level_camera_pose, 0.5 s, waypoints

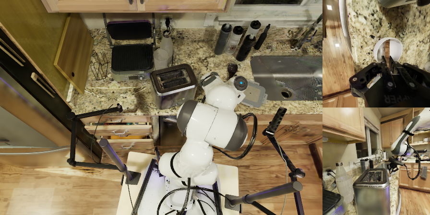R 357 1096 647, -1 93 37, -3 -37 93, 14. Camera 1970, 0 89 45, 100 0 0
R589774412499593537497463593014

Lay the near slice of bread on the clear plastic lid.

R589749409501594534500466594014
